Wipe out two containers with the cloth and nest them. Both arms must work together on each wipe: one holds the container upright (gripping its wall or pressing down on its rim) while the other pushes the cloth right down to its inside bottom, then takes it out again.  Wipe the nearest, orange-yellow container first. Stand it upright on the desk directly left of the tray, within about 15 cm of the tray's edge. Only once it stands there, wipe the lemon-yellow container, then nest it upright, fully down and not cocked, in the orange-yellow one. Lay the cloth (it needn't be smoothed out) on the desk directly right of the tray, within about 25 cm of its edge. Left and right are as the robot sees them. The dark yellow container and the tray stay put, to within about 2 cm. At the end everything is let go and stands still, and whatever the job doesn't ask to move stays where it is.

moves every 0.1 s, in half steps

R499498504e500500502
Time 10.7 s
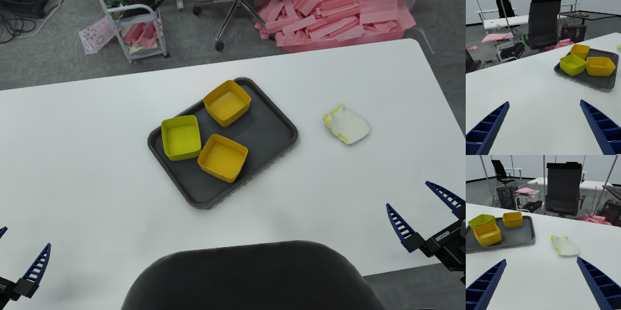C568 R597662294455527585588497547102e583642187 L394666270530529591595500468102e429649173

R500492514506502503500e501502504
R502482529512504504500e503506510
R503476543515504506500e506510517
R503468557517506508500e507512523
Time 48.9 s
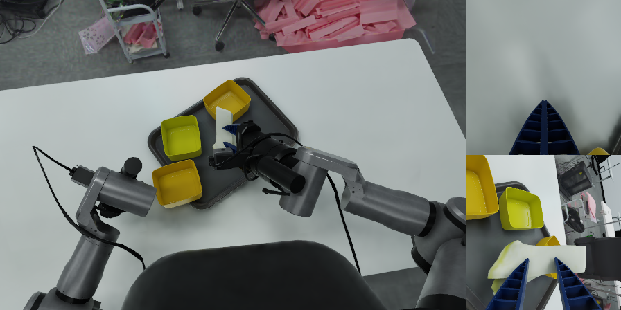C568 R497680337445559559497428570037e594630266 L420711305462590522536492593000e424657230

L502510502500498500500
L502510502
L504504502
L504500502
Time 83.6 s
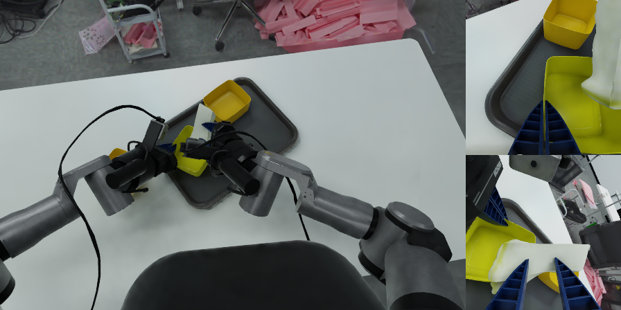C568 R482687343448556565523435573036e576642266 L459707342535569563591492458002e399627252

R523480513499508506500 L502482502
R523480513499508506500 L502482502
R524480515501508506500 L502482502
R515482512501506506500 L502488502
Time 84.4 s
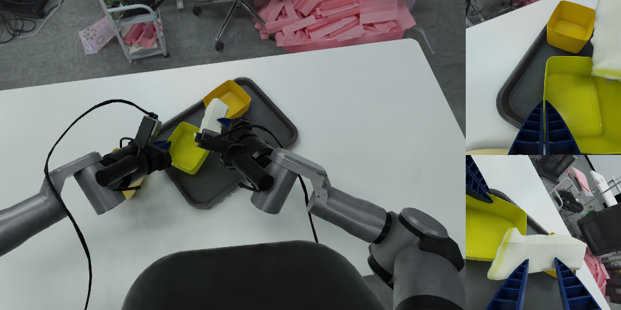C568 R492686347453556568534440572036e580642263 L456701341535569563591492459002e395622251

R524492515499510506500 L483478494
R523490513499510506500 L483476494
R524492513499510506500 L483478494
R524488515499508506500 L483480494
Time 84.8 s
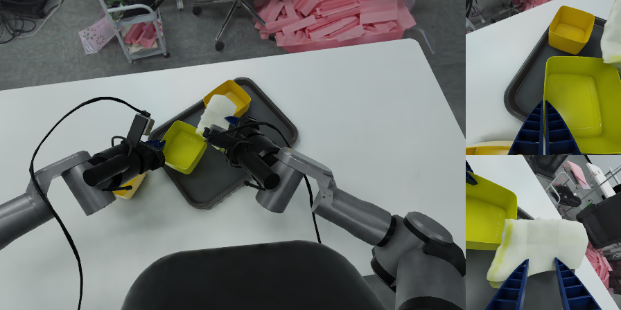C568 R496687348455556570540443571036e582642262 L452697340535569563591492459002e392618249

R528494516499508506500 L475484493
R524492515499510506500 L477488491500500502499
R524494513499510506500 L477492491
R524492515501510506500 L477490491499500504499
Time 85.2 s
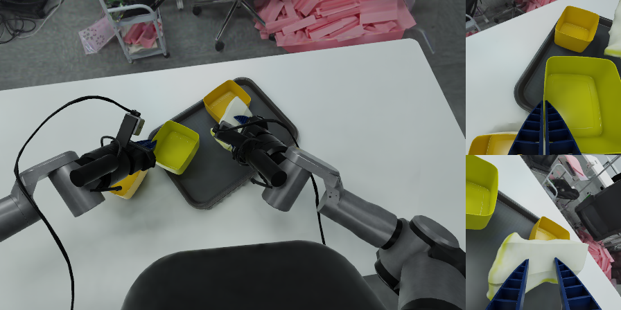C568 R502688350459557571546446570036e584642260 L447694338534570563591493459002e389614247

R524492515501510506500 L475490491
R522492515499510506500 L475490491
R524492515499510506500 L473492490498500502499
R522492515499508506500 L477492491
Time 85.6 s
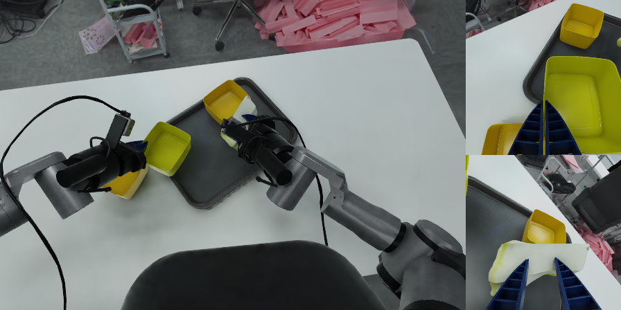C568 R507689351462557573552448568036e585643258 L442692336533571563591494459002e387610245

R522494515499508506500 L479494491499500504499
R522492515501508506500 L475498489
R524492515501510506500 L473500488499500504499
R524492515499510506500 L471504488498500504499
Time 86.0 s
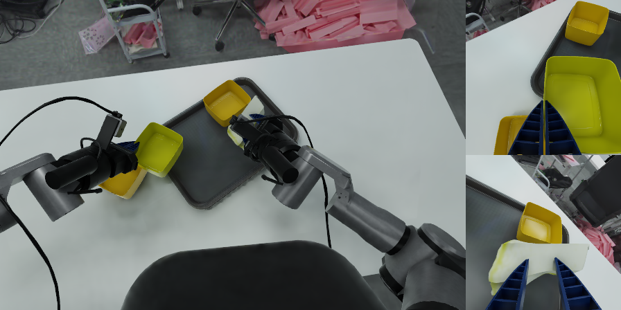C568 R512690353464558574558451566036e586643257 L436691335531572563591496459002e385607243

R524492515499510506500 L474504486498500504499
R526492516499510506500 L471500490
R526494516499510506500 L473498490498500504499
R524492515499508506500 L475500489
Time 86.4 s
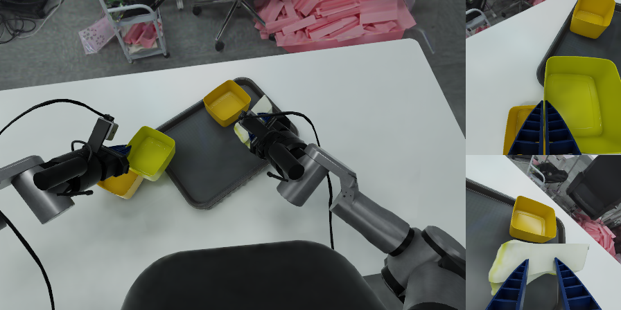C568 R518691354468559574563455563036e587643256 L431691333529573562591498460002e384604241

R513490512501504504500 L486498496
R510490513503504504500 L487500494500500502499
R512490514501506504500 L485500494
R517492512499508504500 L481500491499500504499
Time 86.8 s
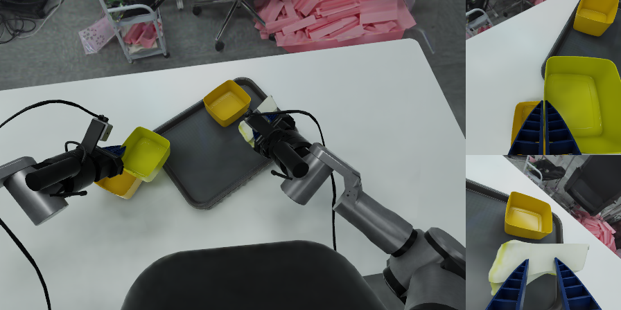C568 R521692355469559575566457561036e588643255 L428691332528574562592499460002e383602240

R515490512501506504500 L481502491
R513490512501506504500 L485502494
R513490512501506504500 L487502494498500502499
R509488511501504504500 L486500496
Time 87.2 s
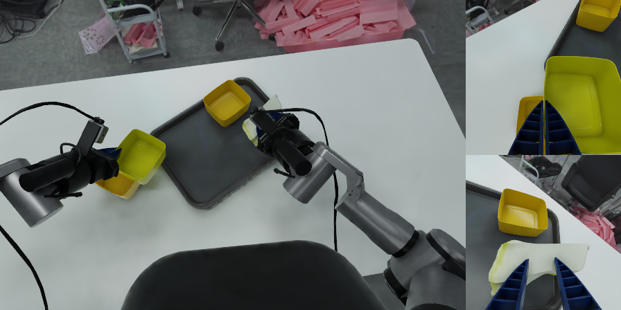C568 R524693356471559575569458559036e588643255 L425691330527575561591500460002e382601239

R509490511501504504500 L486498496
R509490511 L486500496500500502499
R507490511502504502500 L488500496
R507490511 L490500497
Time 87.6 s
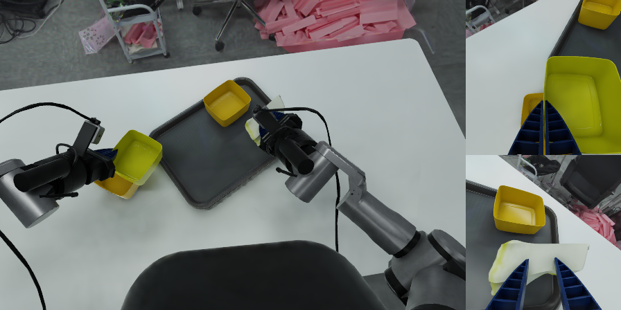C568 R526693357472560575571460558036e589643255 L423691330526575561591501459002e382600239

R507488511501504504500 L488500496500500502499
R505486511501504504500 L488500496
R507486511 L488500498
R507488511504504502500 L490500497500498502499
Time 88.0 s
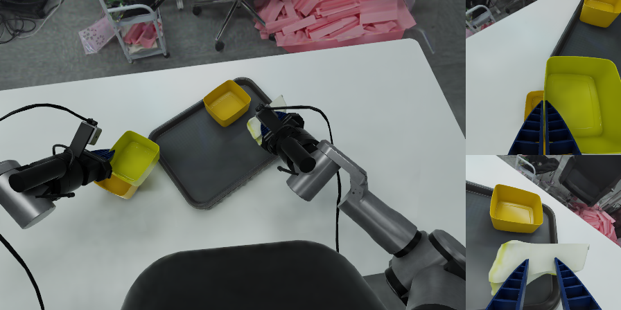C568 R527693357473560575572461557036e589643255 L421691329525575561592502460002e382599238

R509490511503504504500 L488500496
R505490509 L493500495
R507490509502504502500 L490502497
R505488511 L492502497498500502499
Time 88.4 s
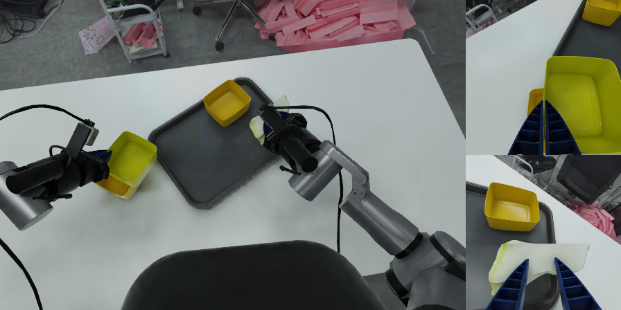C568 R529694358474560576574462555036e589643254 L419691329525575561592502460002e381598237

R499486510 L494500499
R497486508
R497486508
R497486508
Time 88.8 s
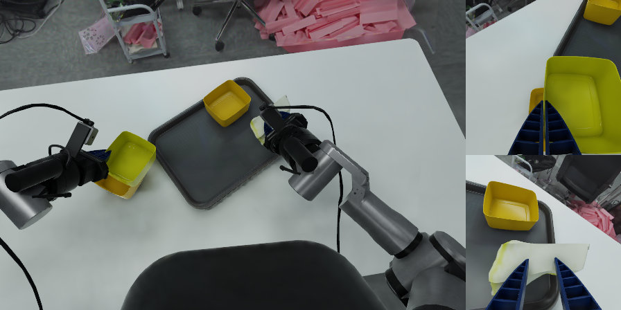C568 R530694358475560576574462555036e589643254 L419691329524576561592502460002e381598238

R497486510
R495488505
R496492503
R498496502
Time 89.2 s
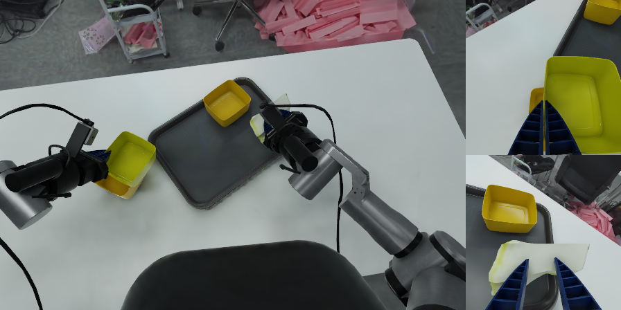C568 R529693359475559576574461555036e589643254 L418691329524576560592502460002e381598238

hold
hold
R511502506498504504500 L492502497
R523504507495508505500 L483502494
R531506510494510503500 L477502493
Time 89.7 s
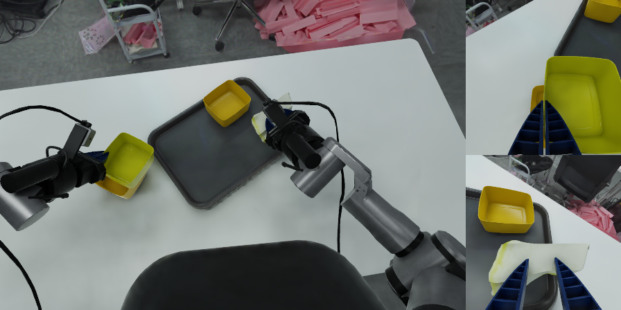C568 R531693360475560576577465553036e589643255 L416691328524576560592502460002e381597237

R531508508494510501500 L477502493500496500499
R533508508496510503500 L479502493
R531508508496510503500 L479504491
R533510508494510503500 L477504493
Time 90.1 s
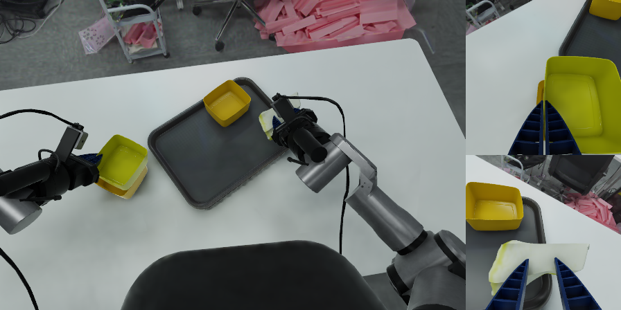C568 R537694362479562576582469549036e590642255 L412692326524576561592502461002e381596236

R531510508494510503500 L477502493500496500499
R535506511494512503500 L478500495
R533508508494512503500 L479502493
R533506508496510503500 L477502493
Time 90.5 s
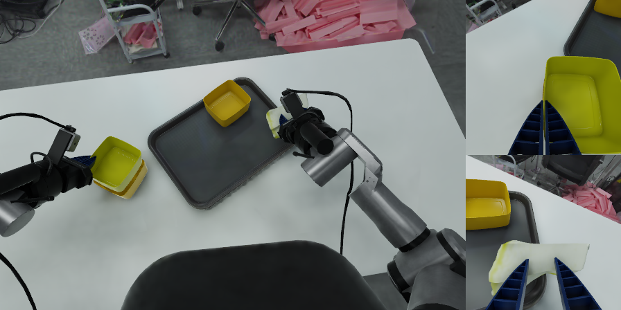C568 R542695363482564575585472544036e590641256 L409692325523576561593502463002e380594235

R531508508496510503500 L477502493500496500499
R531508508494510501500 L488506496
R529508508494510503500 L498510498
R531508508496510503500 L502512500
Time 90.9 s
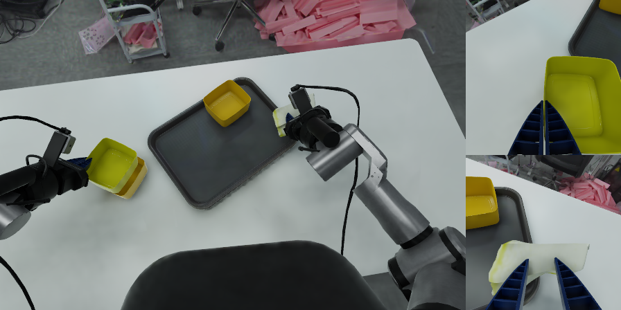C568 R547696365485567573589476539036e590641257 L406693324522576561593502464002e380594234

R535510509496510503500 L502512502
R531508508494510503500 L502512500
R531506510494510503500 L502512500
R521504507498506502500 L502508500
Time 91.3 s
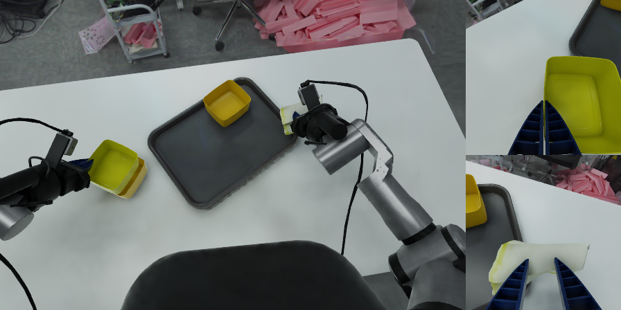C568 R553698367489569571592480534036e590640258 L406695324522576561593502464002e380596235

R524508505498506502500 L506504503
R526512505496508501500 L511502506
R531512506494510503500 L513504506
R529510508496510503500 L514504504502500496499
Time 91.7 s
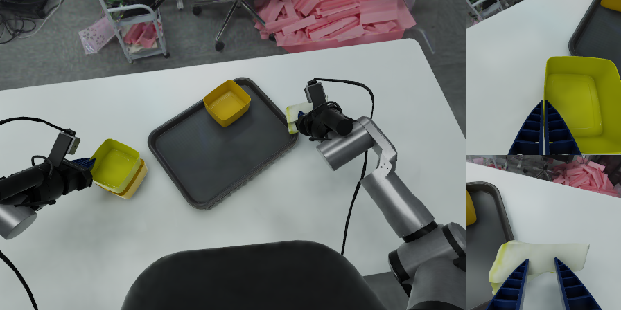C568 R558700368491571570594483529036e590639259 L407696325522576562593502464002e380598235

R531512508496508501500 L514504504
R531512508496508503500 L512506502
R525508507496508503500 L512504504
R527510508496508501500 L506508501501500494499
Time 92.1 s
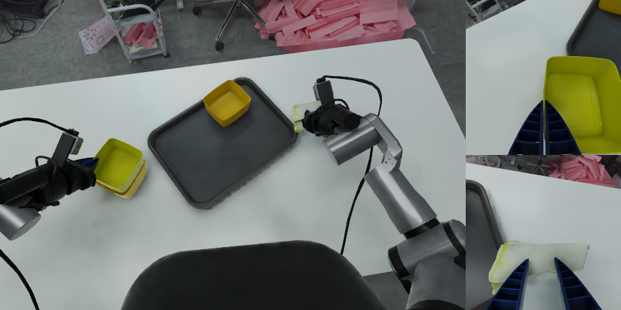C568 R563702369493573568596486524036e590638260 L409697325523575562593501464002e380599235

R525514507496508501500 L502512500503502490499
R527516508496508501500 L494516499503500492499
R525516507496506503500 L496514499503500492499
R525516507496506503500 L500514498503500490499
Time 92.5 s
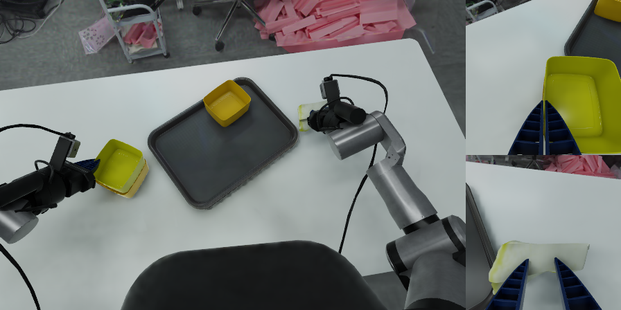C568 R568705371495575567598489519036e589637262 L408699325528571564593495464002e381599238

R527516508496508501500 L496514498503500492499
R523514507496506501500 L498514498503500494499
R514510504498504502500 L500510500
R514508504498504502500 L500508498
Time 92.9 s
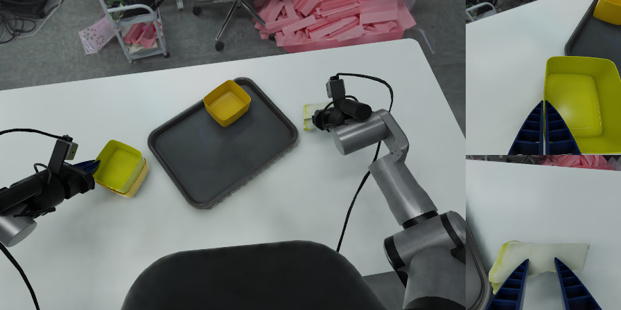C568 R572708372497576565598491515036e588637264 L408701325530569566593493464002e382600239

R514510504498504502500 L498508498
R516510504498504502500 L498508498
R514510502498504502500 L500508498
R512510504 L500504498
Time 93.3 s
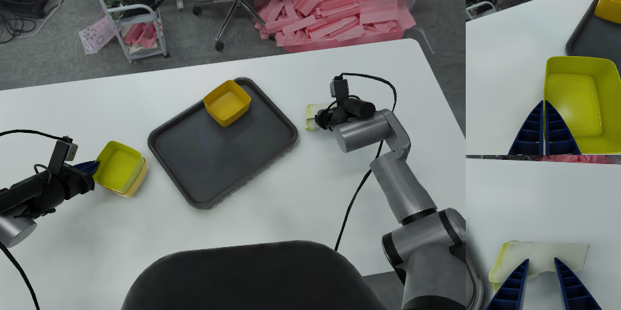C568 R575709373498577564599492513036e587636265 L407702325530569566593493464002e382600240

R510508503498502502500 L500506498
R510508501 L500506498
R510506503498504500500 L501506496
R510508501 L501506496
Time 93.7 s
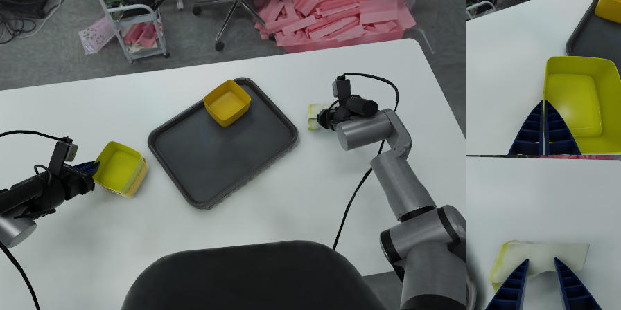C568 R577711373499577563599493511036e586636266 L407702325530569566593493464002e382600240

R508506503 L500506498
R510508501498502502500 L500504498
R508506501 L500504498
R508506501498502502500 L500506498
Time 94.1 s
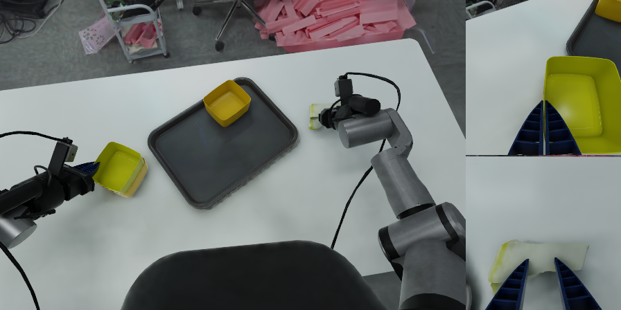C568 R578712374499578563599494510036e586635268 L407703325530569566593493464002e383601240

R508508501 L500506498
R510510499498502500500 L500504498
R510510497498504500500 L500504498
R510512497 L500504498
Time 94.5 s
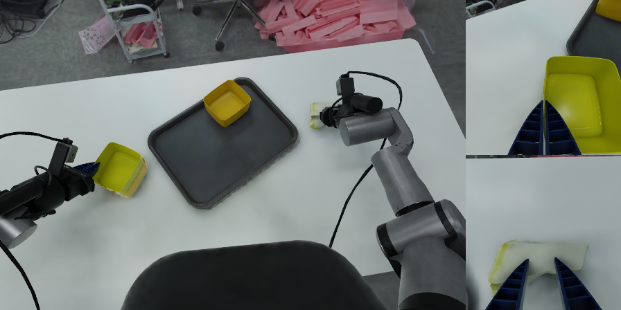C568 R579712375499578563600495508036e585635269 L407703325530569566593493464002e383601240

R509512495
R507510493
R505510491
R505510491
R505510493
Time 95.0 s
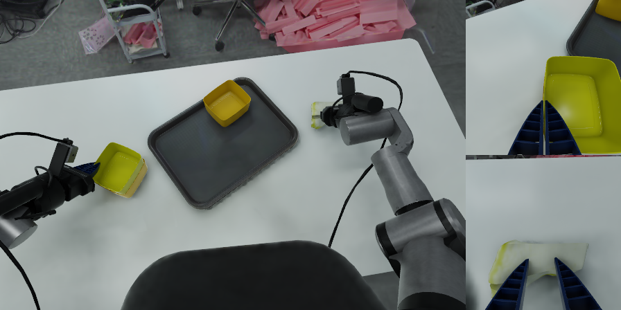C568 R580712376499577563600495508037e584634269 L407704325530569566593493464002e383601240

R505510493
R503508492
R503508492
R503508492
R503508492
R503508492
R503508494
R503508494
R503508492
R503506492
R501506494
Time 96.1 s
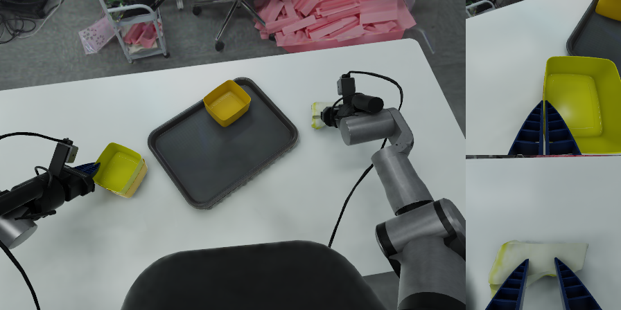C568 R580712376499578563600494508037e584634269 L407704325530569565593493464002e383601240

R503508494
R503508494
R501506494498500500539 L500500500500500498522
R501506494496500499539 L500500500500500498522
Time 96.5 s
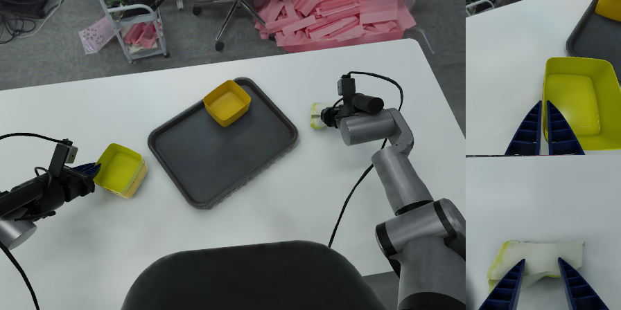C568 R581713375500578562600494507057e585634269 L407704324531569565593492464014e383601240

R501494492498500500527 L498488498500502500515
R499472496502500500508 L497476494
R501462496 L495470491
R501464496 L495470489
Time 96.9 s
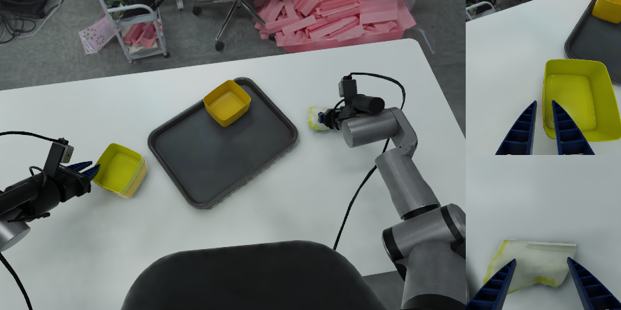C568 R581710372500579561600494507074e588635266 L406700323531569565593492464022e382598239

R501464496 L495472489
R501464494 L495472489
R502462496 L497472490e491482477
R501464496 L497470492e491482477
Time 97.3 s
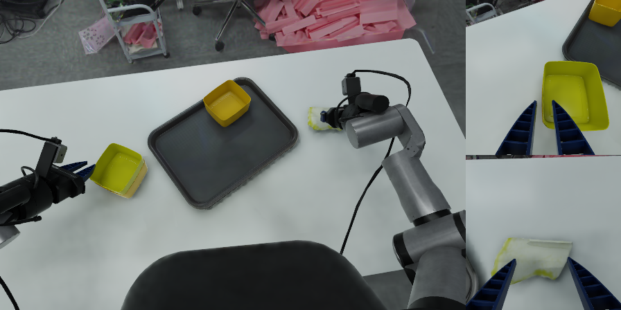C568 R581705370500579561600494507074e591634264 L406694321531569565593492464022e380593235

R500474500 L497482496
R500486502 L498494498
R499492504
R501492506
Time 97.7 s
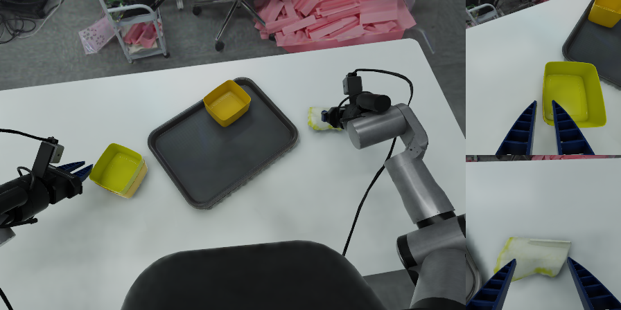C568 R581703369500579561600494508074e593634263 L405693320531569565593492464022e380592234

R501490506
R499490506
R499492506
R498496504
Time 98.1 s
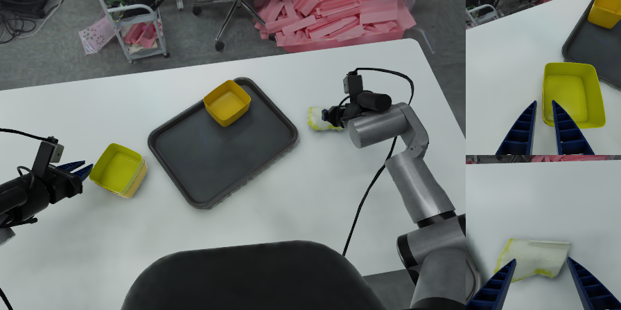C568 R581703370500579562600494507074e593634263 L405693321531569565593492464022e380592234

hold
hold
hold
hold
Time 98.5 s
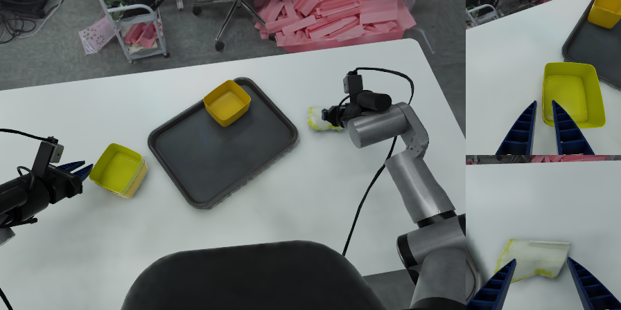C568 R581702370500579562600494507074e593634263 L405693320531569565593492464022e380592234

hold
hold
hold
hold
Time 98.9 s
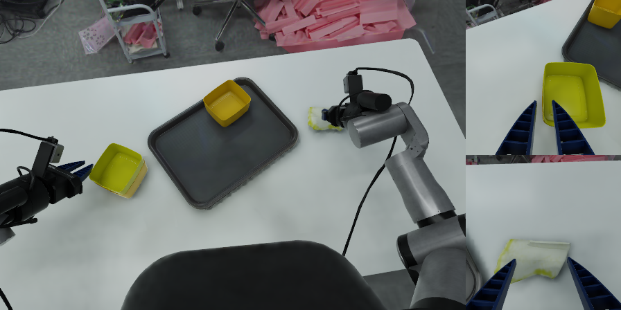C568 R581702370500579562600494507074e593634263 L405693320531569565593492464022e380592234

hold
hold
hold
hold
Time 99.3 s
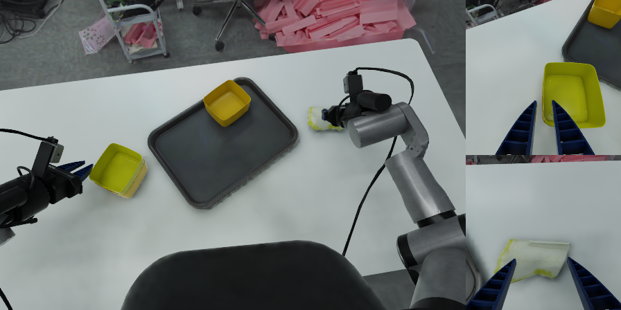C568 R581702370500579562600494507074e593634263 L405693320531569565593492464022e380592234

done
